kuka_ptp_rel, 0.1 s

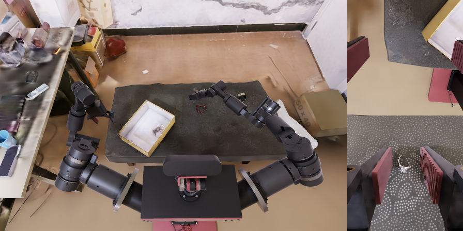R joints -41 79 61 -48 36 47 11, 706 -76 25, 50 26 -83, 46 -89 0, 31. L joints 50 71 -97 -112 -48 142 -50, 383 467 245, 2 -2 -100, 4 -100 2, 86. Camera -170 39 1327, 48 2 -88, -1 -100 -2

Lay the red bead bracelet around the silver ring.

R: PTP_REL {A1 0.04, A2 -0.32, A3 -0.02, A4 -0.86, A5 -0.01, A6 0.69, A7 0.36}
R: GRIP(37.0)
